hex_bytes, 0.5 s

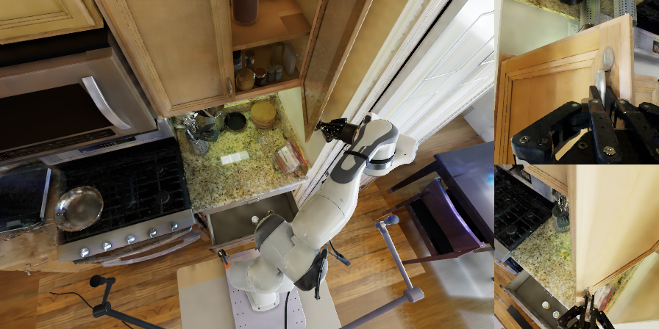R 298 795 563, -63 47 62, -70 0 -71, 12. Camera 1400, 0 90 44, 100 0 0

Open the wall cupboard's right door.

8038047DB80A7FA802AE6
